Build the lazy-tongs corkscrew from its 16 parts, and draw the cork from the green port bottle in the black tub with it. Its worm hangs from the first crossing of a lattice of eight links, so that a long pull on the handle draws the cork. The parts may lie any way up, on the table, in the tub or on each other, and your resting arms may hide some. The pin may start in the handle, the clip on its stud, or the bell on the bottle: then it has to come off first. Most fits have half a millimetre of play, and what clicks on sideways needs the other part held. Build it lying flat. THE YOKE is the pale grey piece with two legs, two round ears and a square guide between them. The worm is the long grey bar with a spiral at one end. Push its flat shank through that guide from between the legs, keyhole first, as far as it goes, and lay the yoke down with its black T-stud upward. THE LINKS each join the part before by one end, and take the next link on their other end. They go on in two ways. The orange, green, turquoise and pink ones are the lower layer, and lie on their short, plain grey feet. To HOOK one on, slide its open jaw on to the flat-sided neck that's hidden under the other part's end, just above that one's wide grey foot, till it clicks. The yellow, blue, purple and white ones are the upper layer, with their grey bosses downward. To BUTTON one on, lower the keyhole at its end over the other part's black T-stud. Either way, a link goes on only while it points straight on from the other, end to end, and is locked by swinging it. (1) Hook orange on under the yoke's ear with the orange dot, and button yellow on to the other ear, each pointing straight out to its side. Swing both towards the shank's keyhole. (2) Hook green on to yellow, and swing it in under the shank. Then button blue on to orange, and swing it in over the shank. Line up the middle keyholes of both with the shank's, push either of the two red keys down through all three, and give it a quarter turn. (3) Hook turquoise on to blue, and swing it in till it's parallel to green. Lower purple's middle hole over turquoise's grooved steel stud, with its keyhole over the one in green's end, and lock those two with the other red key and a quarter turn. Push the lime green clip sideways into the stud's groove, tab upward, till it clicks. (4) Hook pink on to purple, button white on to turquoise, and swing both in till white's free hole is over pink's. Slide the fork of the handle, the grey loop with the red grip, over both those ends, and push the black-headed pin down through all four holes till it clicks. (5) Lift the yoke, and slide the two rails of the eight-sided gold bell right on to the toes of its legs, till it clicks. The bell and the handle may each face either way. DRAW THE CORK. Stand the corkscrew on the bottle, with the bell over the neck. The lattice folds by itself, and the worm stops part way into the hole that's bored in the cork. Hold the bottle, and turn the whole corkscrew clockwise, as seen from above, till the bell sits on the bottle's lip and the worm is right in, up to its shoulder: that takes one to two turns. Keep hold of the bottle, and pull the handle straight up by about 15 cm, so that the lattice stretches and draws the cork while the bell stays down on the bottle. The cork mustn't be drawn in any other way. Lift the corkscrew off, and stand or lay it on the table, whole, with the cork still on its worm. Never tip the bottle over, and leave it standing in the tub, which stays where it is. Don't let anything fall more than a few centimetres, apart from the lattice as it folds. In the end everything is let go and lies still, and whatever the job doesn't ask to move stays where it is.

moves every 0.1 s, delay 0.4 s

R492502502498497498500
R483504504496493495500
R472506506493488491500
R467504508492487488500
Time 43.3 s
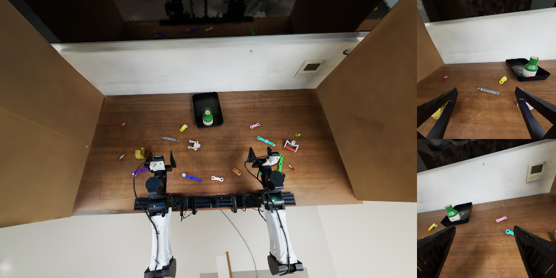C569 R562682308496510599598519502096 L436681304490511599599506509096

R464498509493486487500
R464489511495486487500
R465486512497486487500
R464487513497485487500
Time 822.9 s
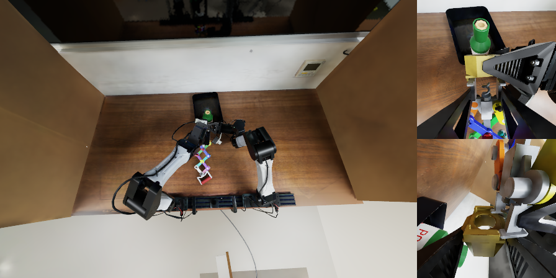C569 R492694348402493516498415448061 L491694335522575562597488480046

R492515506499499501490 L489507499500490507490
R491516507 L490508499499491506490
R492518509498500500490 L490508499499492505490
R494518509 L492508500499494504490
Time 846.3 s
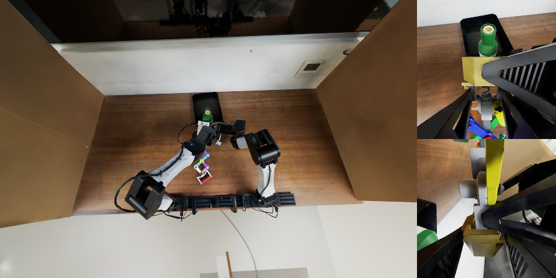C569 R491689344402493517497415447061 L490694335508571570599500489046

R503501503 L501502499
R503501503 L501502499
R503501503 L501502499
R503501503 L501502499
R503501503 L501502499
R503501503 L501502500
R503502503 L501502500
R503502503 L501502500
R502501503 L500502500
R502502503 L500502500
R502502503 L500502500
R501502502 L500502500
R501502502 L500502499
R501501502 L500502499
R501501502 L500502500
R501501502 L500502499
R501501502 L500502499
R501501502 L499502499
R501501502 L499502500
R501501502
R501501502
R500501502 L499502499
R500501502 L499502499
R500501502
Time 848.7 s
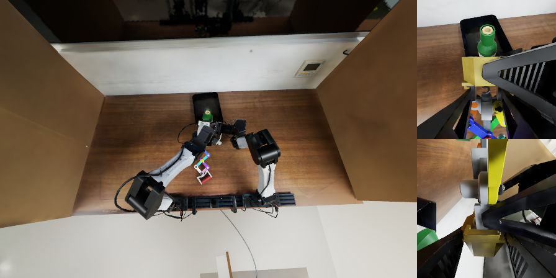C569 R491689344402493517497416447061 L491694335508571570599500488046

L499502499
L499502499499500500514
L499502500499500500508
L499502500499500500506
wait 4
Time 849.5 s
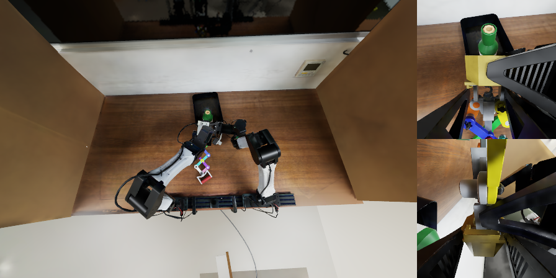C569 R492689344402493517497415447061 L490694335508572569599499489055

hold
L501498497
L501497496
L501495494
L500494493
L499493492
L500491492
R501501502 L500488488
R502500503 L500483484
R503500504 L500480482
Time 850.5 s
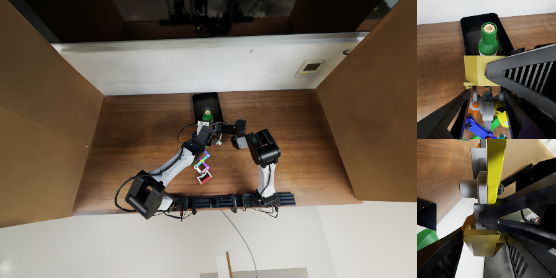C569 R491689344402493516497415447061 L490694335508572569599499490053

R503500504 L499479483
R503501503 L499478484503500498500
R502502502 L499476484504499498500
R501502501 L500479489504499497500
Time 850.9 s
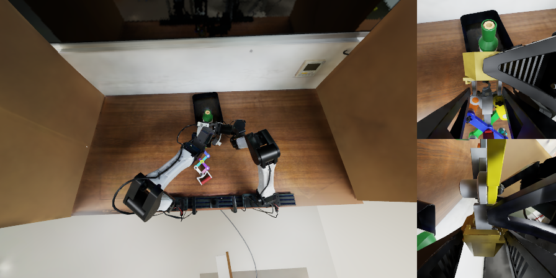C569 R491689343401493515498415447061 L490693332507574567599500489053

R501502501 L500483494505499497500
R501502501 L500488497504498498500
R501502501 L499490497503499498500
R501502501 L500488498504499498500
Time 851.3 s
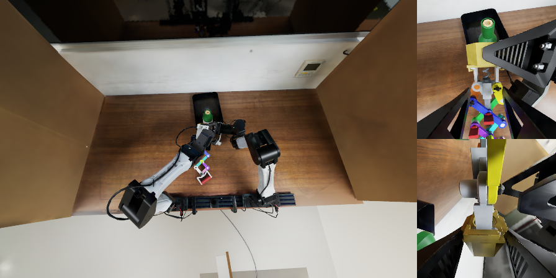C569 R490688344401493515498415447061 L489690327508574566599501487053

R501502501 L500489498504499498500
R501502500 L500490498503499499500
R501502500 L500494499
R501502500 L500497500
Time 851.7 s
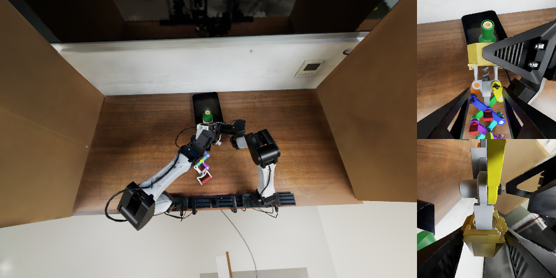C569 R490688344401493515498415447061 L489689326508574567599500488053

R501502500
hold
hold
hold
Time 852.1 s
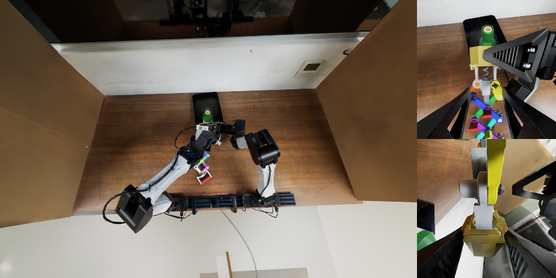C569 R491688344402493516498416447061 L489686326508572569599500489053

L500494495
L500488490
L488481492
L475478497503499498500
R502502499497500500490 L466479500503500498500
R505501499495500500490 L460487499502502499500
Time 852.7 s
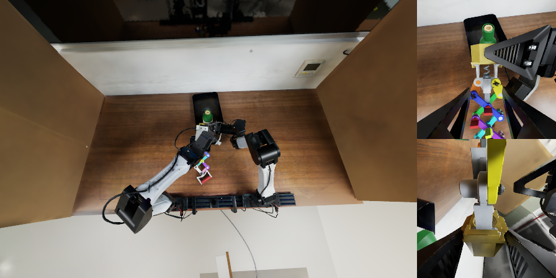C569 R491688344402493516497416446061 L489686324507573568599501488053

R506501499493500500490 L460495498500505501500
R505501498493499500490 L476501497499506502500
R507500496489499501490 L478505502501509502500
R510498494485498501490 L474510507503510501500
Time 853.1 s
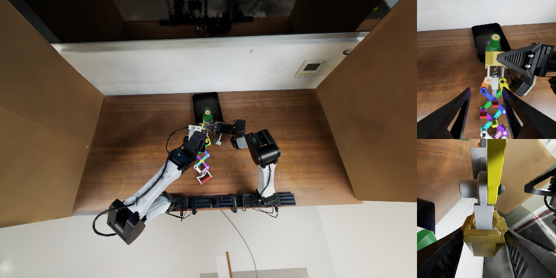C569 R491688344402493516497416446061 L480678323507569572600498492053

R514497493482498501490 L465510511505511501500
R509494492486497501490 L481507507503511501500
R507490491486495502490 L486511510505514501537
R506486489485495503490 L485515516508515499537
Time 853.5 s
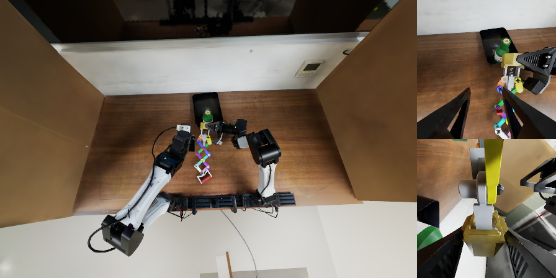C569 R493689345402493519497413451061 L468676324508567574600497492053

R508485489481495503490 L476521518509515499518
R506485489485495503490 L489520510504514500500
R504485489484494503490 L492524511503516500500
R504487488482494503490 L489523517507516499500
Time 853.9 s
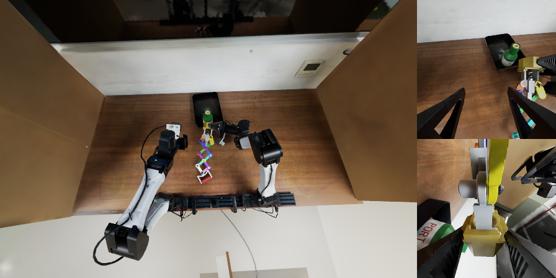C569 R498691346403495522496408462061 L457677328511559580599498489080

R505486488480495503490 L480528521508515499500
R503486489483495503490 L491527511503514499500
R502486490482495503490 L492525510504515498500
R501488490480495503490 L488521515509516498500
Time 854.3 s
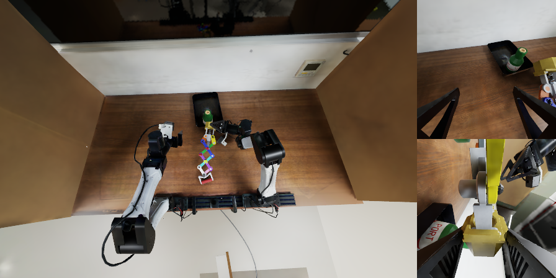C569 R500691346402496522498404473061 L449680335517550585598498482089

R501487490479495503490 L481526518509515497500
R501486490482495503490 L491527509504514497500
R500486489483495503490 L495522507504514498500
R500487489482495503490 L495513509507513498500
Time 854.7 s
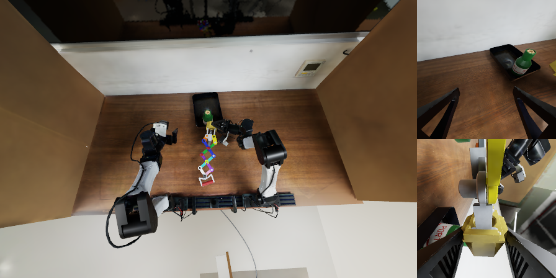C569 R502691346403497522499401485061 L441685342524540588597500474089

R499488489482495503490 L491513510506511498500
R499487489484496503490 L492509511506510499500
R499488489485496503490 L493502511507509500500
R499488490487496503490 L494500510507508500500
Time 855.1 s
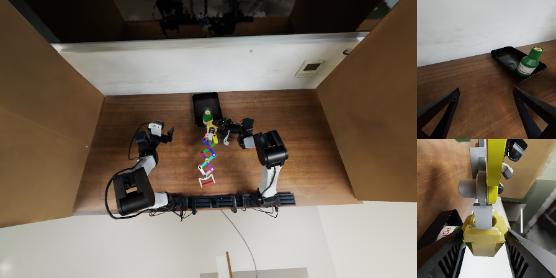C569 R502690346403499523501400498061 L435692347532533589594499467089

R500488490481496503490 L496500507505506500500
R500488490475496504490 L498499505503505500500
R501487490471496505490 L498498504503504501500
R501486490469496505490 L498497504503504501500
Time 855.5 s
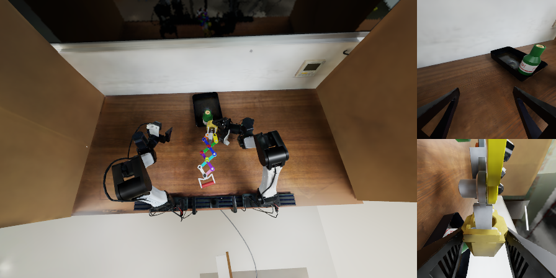C569 R502690346403499523502400507061 L432696349537529588592499462089

R501487490467495505490 L497498504503504501500
R501485490468495506490 L497498504503503501500
R500484490469495506490 L498499503502503501500
R500483489469495506490
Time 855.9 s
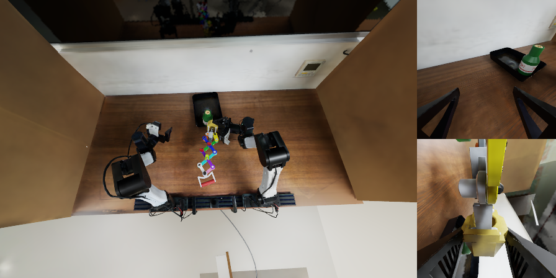C569 R503691346403501523504403525061 L432696350539527588592499460089

R499481490469495506490
R500480490470495507490
R500479490470494507490
R500479490470494507490
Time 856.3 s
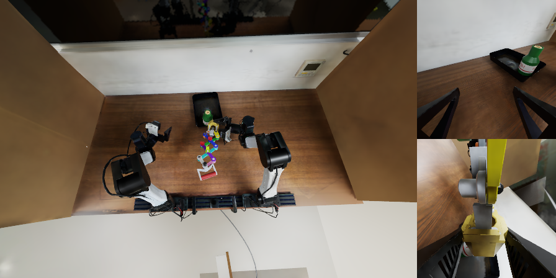C569 R504692345403505523508414551061 L432695351541526588591500458089

R499478491471494507490
R498475492472494507490
R498474492472494507490
R499472493474494507490
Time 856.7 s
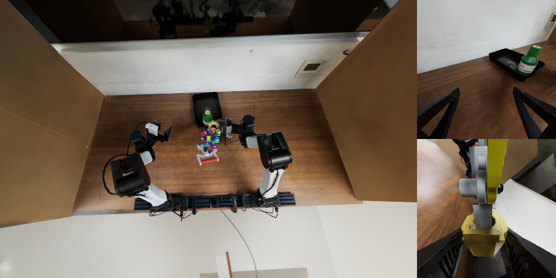C569 R505693345403508523512432573061 L432695351542525587590501456089

R499471493475494508490
R499470493475493508490
R498471493476493507490
R498471493478493507490
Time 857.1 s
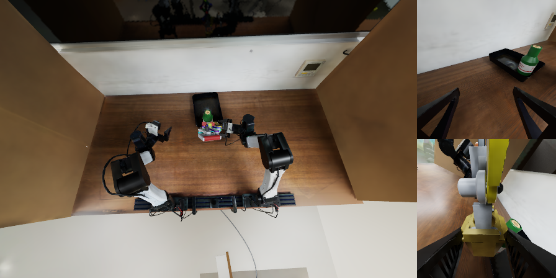C569 R505695344403511522515458589061 L432695351542525587590501456089

R497469492484493507490
R497469492488493506490
R497469492493493505490
R497469493499493505490
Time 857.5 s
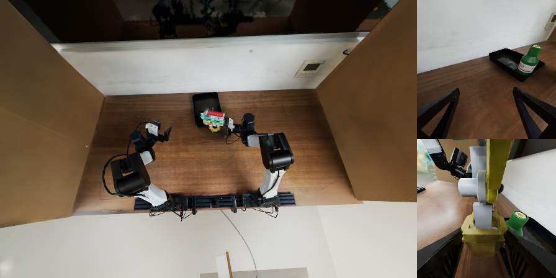C569 R506695344403512520518484597061 L432695351542525587590501456089

R497467494502492505490
R497468494504492504490
R497468494505492504490
R497473493505493504490
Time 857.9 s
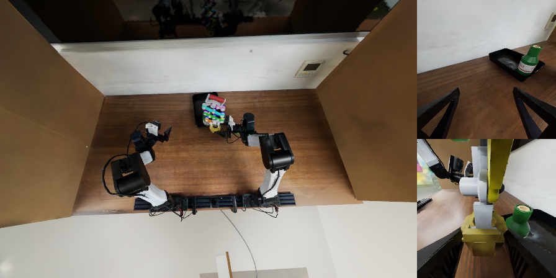C569 R506695344403513519519501598061 L432696351542525587590500456089

R498483494503495503490
R499495496500497501490
R499501498
hold
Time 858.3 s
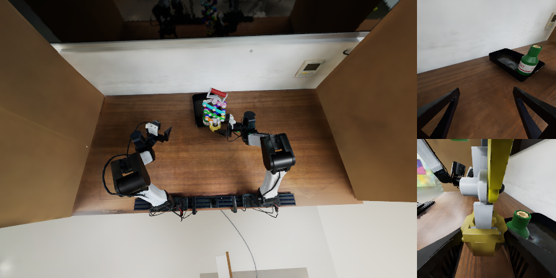C569 R506690344402510516516500599061 L432696351542525587590500456089

hold
hold
R494497513 L513503503500504500500
R489494524 L525506505501508500500
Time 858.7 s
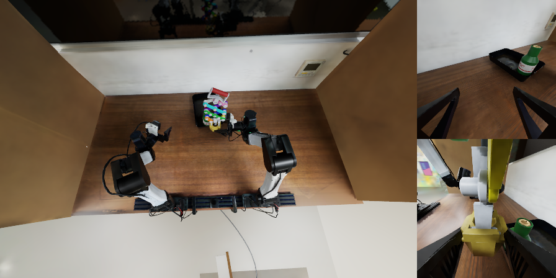C569 R506687342401508512512499599061 L432696351542525587590500456089

R487492536 L536508507501512499500
R485502540 L543507507502514499500
R484512540495501498490 L544505507503515499500
R483517540494501498490 L546505507503516499500
R483515541496502499490 L549506506502517498500
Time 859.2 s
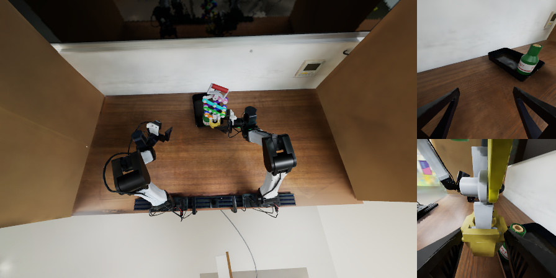C569 R505681347401507512512495599061 L434697352544526586589500454089

R484515536497502499490 L545505504502516498500
R484524525495502499490 L545505504503517498500
R484532516495502498490 L546505504503517498500
R485536510494502498490 L545505503503517498500
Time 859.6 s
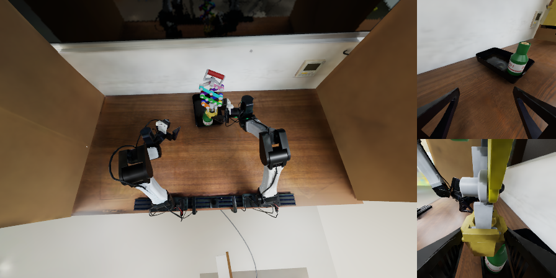C569 R501678360401507511511495599061 L447701355555525579582500443089

R489532508495502498490 L546505502503517498500
R493525507496502499490 L547505503503517498500
R495519506497502499490 L544505502502516498500
R496517506498502499490 L541504502502514499500
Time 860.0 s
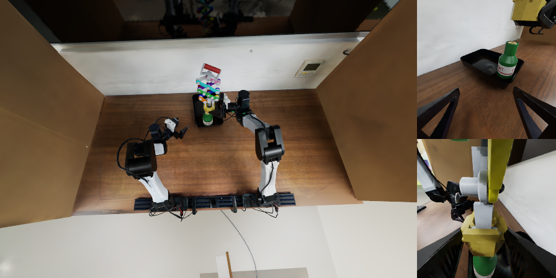C569 R498679367401507511511495599061 L459704358567523571573499431089

R496518505498502499490 L534503502502511499500
R496518505497502499490 L530503502502510499500
R496517504497502499490 L526505500501508499500
R497512502 L521504499500507499500
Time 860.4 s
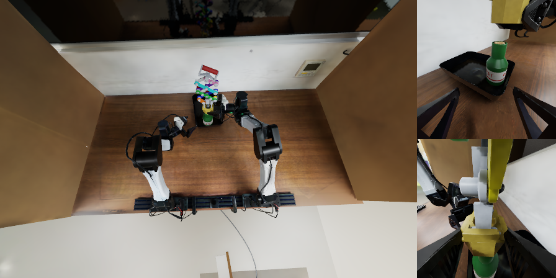C569 R496681368401507511511497599061 L472706361577521560562500421089

R498504501 L518502498500506499500
L516501499500505499500
L516502499500504499500
L517504499499504499500
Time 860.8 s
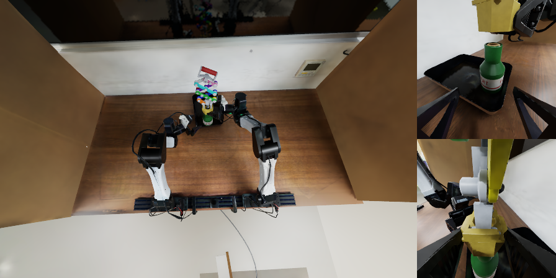C569 R496686369401509512512499599061 L479708363581520555556501417089

L516504499499503499500
L514503500
L511502499
L508501499
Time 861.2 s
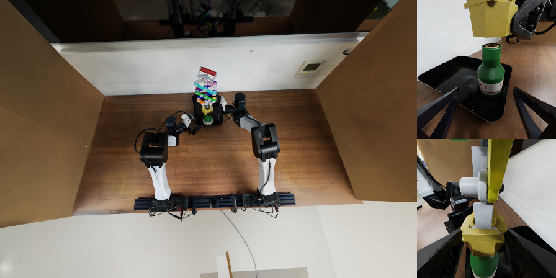C569 R495686369401509513513499599061 L482708364582519554554502416089

L507500498
L507500498
L507501498
L507501498
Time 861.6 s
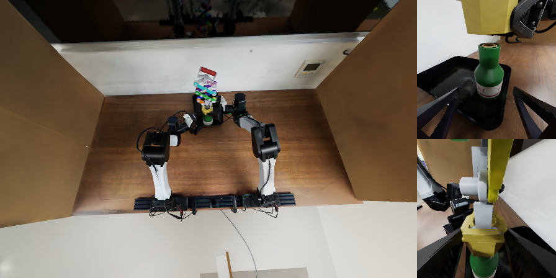C569 R495686369401509513513499599061 L485709365583519552553501415089

L505500498
L503500499
hold
hold
hold
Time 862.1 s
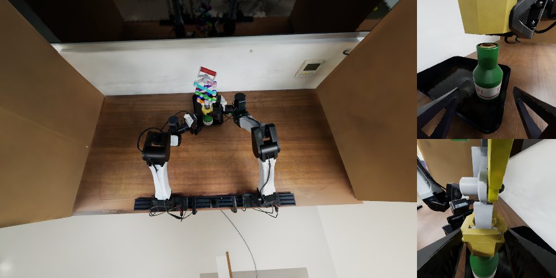C569 R495686369401509513513499599061 L486709365583519552553501415089

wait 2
L505502502
L510503505
L513503508
L513502508
L509501508
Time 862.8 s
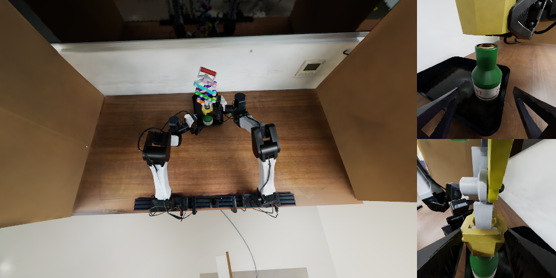C569 R495686369401509513513499599061 L487709365584519552552501415089

L507502507
L503502505
L503502504
L504502505
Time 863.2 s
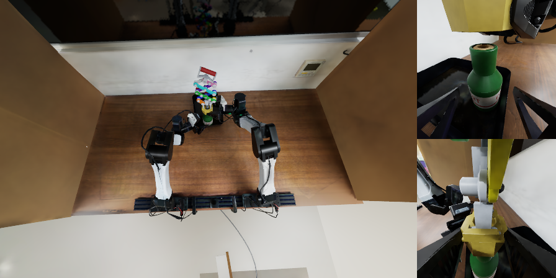C569 R495686369401509513513499599061 L491710366584519551551501414089

L505501505
L505502504
L503502503
L501502503
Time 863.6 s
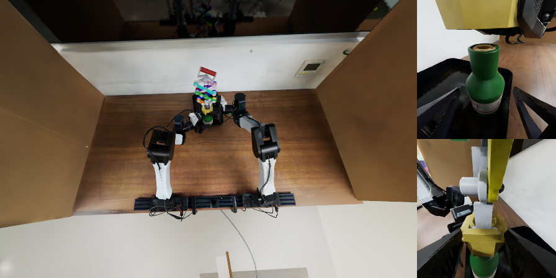C569 R495686369401509513513499599061 L493710368584518551552501415089

L500501502
hold
hold
L500501501499500500460
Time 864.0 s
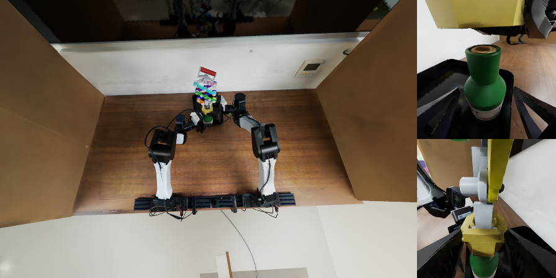C569 R495686369401509513513499599061 L495710369584518551552501414089

L500501501499500500460
L500501500499500500460
L500501500499500500460
L500501500499500500460
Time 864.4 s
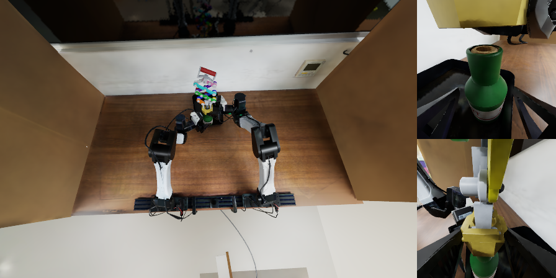C569 R495686369401509513513499599061 L495710369584518551552501415080

L500501500500500500460
hold
hold
R500503500
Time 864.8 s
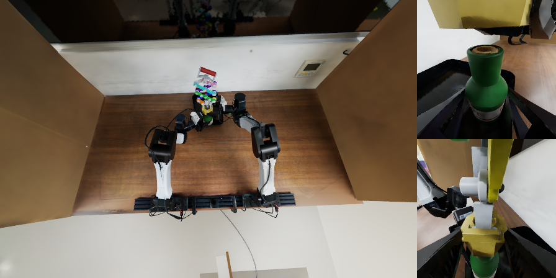C569 R495686369401509513513499599061 L495710369584518551552501415066

R500506500500500502490
R500506500
R500514499495500502490
R500522499492500501490
R500524499492500501490
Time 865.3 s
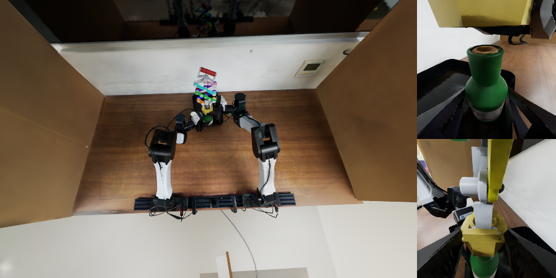C569 R495685369401508513513497599061 L495710369584519551552501415066

R500526500491501500490
R501525500491501499490
R500522501492501499490
R500521501494501499490
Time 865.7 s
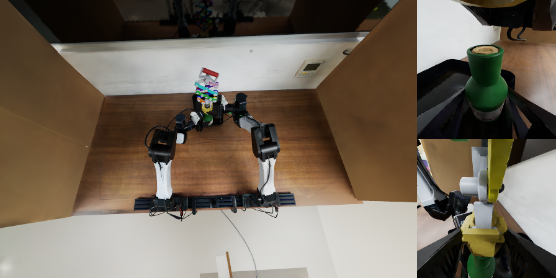C569 R495682369401504512512492599061 L495710369584519551552501415066

R500521501494501499490
R501518501495501499490
R501511501497501499490
R500503502
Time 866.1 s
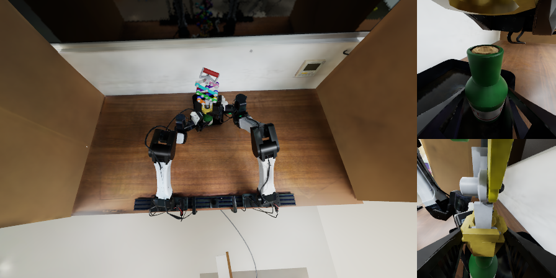C569 R495684369401503512511495599061 L495710369584518551552501415066

hold
R500499502
R500499502
R500499502
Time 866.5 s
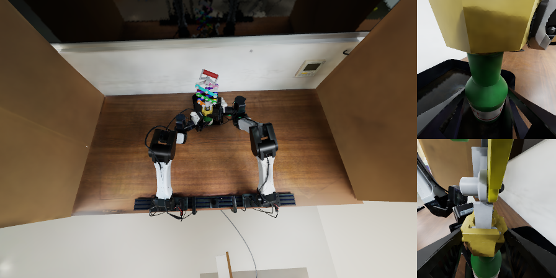C569 R495689369401505511511500599061 L495710369584518551552501415066

R500498502
R500498501
R500498501
R500498501
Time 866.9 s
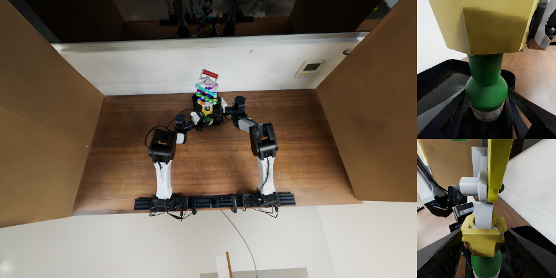C569 R495689369401505512512501599061 L495710369584518551552501415066

R500498500
R500498500
R500498500
R500498500
R500498500
R500498500
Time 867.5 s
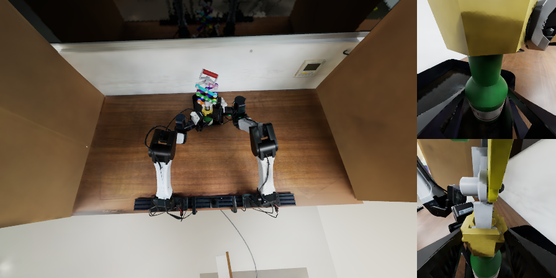C569 R495689369401505512512501599061 L495710369584518551552501415066

R500500500
R500502501
R500503501
R500505501
R500507501
R500509501
R500510501
R501511501
R501510501
R501510501
R501508501
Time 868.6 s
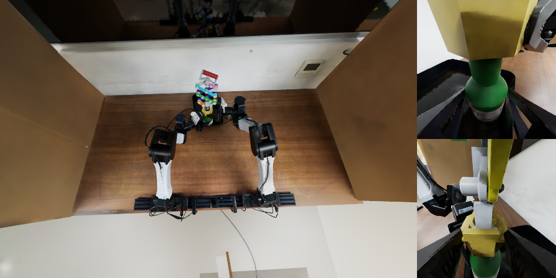C569 R495690369401505512512501599061 L495710369584518551552501415066

R501507501
R501507500
R501507500
R501507501
